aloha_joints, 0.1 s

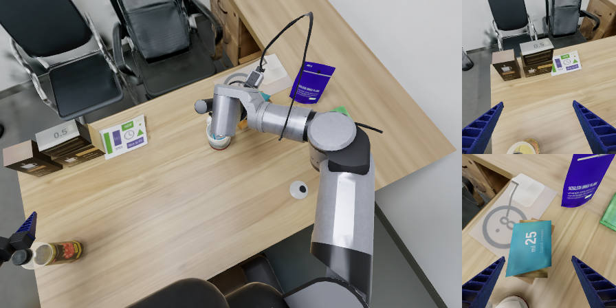R joints -82 -59 82 -79 -51 79 18, 537 -396 170, 39 -58 -72, -83 -55 -1, 103. L joints -10 45 34 -133 61 86 87, 428 331 322, 80 -21 -56, -26 -96 -2, 103. Camera 164 -129 892, 30 -14 -94, -43 -90 -1
[-0.173, 0.788, 0.586, -2.323, 1.057, 1.506, 1.511, 1.00, -1.438, -1.025, 1.439, -1.378, -0.892, 1.371, 0.313, 0.99]

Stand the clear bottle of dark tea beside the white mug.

[-0.063, 0.748, 0.695, -2.333, 1.140, 1.494, 1.614, 1.00, -1.399, -1.198, 1.465, -1.705, -0.806, 1.368, 0.391, 1.00]
